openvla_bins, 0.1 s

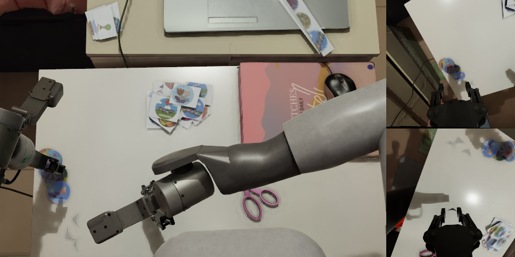R -79 155 1032, -26 25 93, -46 -88 11, 30. L -284 67 1003, 0 21 98, 95 30 -6, 56. Camera 1098, 0 -21 -98

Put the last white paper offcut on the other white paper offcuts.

120 129 128 124 119 140 83 128 128 128 128 128 128 199
